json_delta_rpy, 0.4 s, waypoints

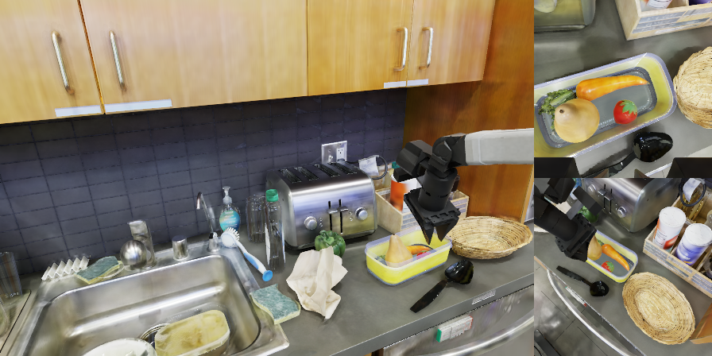R 468 20 130, 38 -29 -88, -27 -94 19, 28. Camera -3 607 532, 89 -32 -33, -36 -93 -6

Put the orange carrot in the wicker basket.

{"arm": {"position": {"x": 31.2, "y": -23.9, "z": 3.0}, "rotation": {"roll": -3.2, "pitch": 1.0, "yaw": 33.5}, "grip": 0.39}}
